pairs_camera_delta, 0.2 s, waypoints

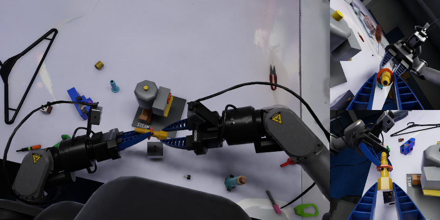R 4 72 625, -91 15 39, 11 -81 58, 29. L -51 66 620, 96 -27 8, 13 18 -97, 33. Camera 776, 0 -37 -93

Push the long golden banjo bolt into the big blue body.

R: position x=+0 y=+0 z=+0 rotation rx=+0.0 ry=+0.1 rz=+0.0 grip=-29 | L: position x=+5 y=+0 z=+1 rotation rx=+0.0 ry=+0.1 rz=-0.1 grip=-33
